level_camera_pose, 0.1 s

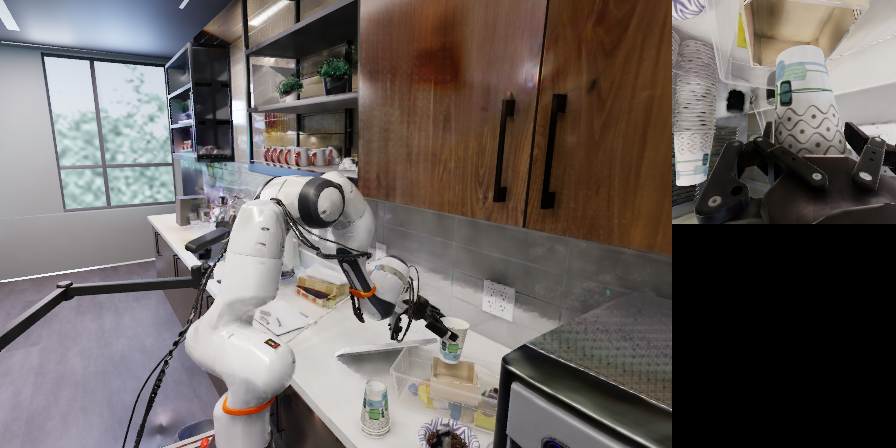R 354 555 1077, 83 54 -10, 13 0 99, 85. Camera 786, 0 21 98, 100 0 0
R589639519583554490513500599085

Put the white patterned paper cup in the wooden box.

R595646519583554489513500599085
